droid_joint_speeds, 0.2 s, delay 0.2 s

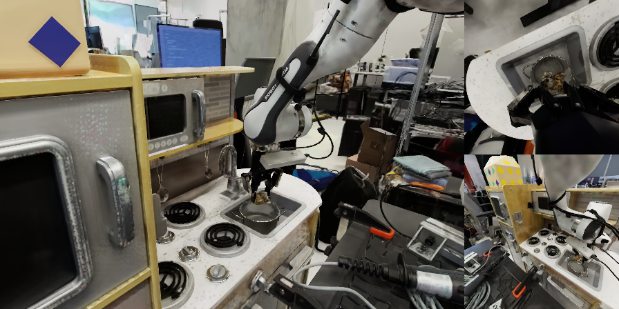R joints -23 66 4 -82 -8 148 5, 644 -225 105, 0 0 -100, 33 94 0, 49. Camera 221 402 533, 61 -70 -35, -74 -67 4

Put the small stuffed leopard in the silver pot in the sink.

[-0.01, 0.25, 0.00, 0.20, 0.00, 0.04, -0.03, 0.90]
